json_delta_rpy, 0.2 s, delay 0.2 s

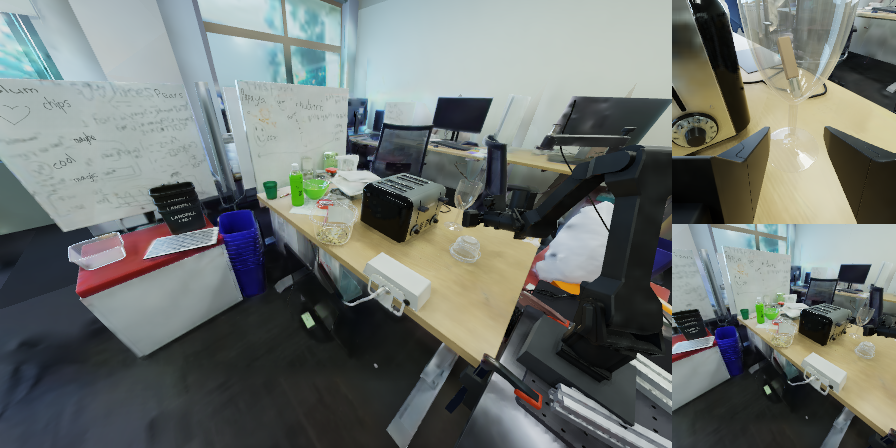R 371 -339 96, 83 -44 -34, -47 -88 -1, 41. Camera 140 520 476, 67 -52 -53, -60 -80 2

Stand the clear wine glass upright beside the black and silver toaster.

{"done": true}
